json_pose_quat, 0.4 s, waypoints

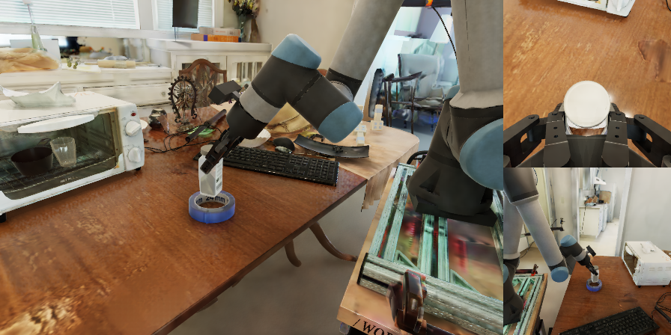R 493 118 126, 57 0 -82, 0 -100 0, 39. Camera 241 653 388, 26 -87 -42, -95 -31 6
{"arm": {"position": [0.493, 0.118, 0.126], "rotation": [0.001, -0.954, 0.002, -0.299], "gripper": 0.039}}

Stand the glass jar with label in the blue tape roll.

{"arm": {"position": [0.493, 0.117, 0.084], "gripper": 0.000}}
